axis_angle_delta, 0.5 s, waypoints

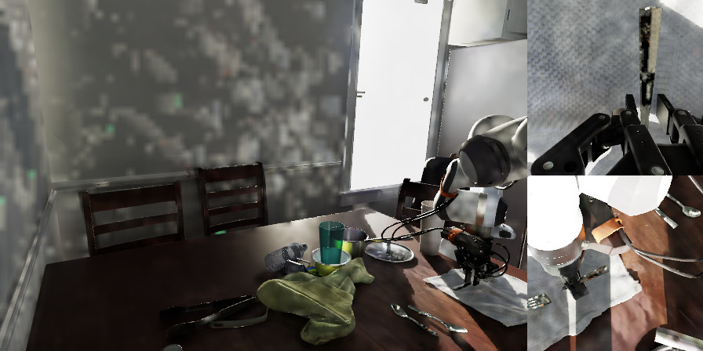R 649 261 14, 0 0 -100, 50 87 0, 26. Camera -574 190 586, 78 59 -22, 60 -80 2

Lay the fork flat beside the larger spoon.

position: -0.1 0.0 0.2; gripper: 0.0
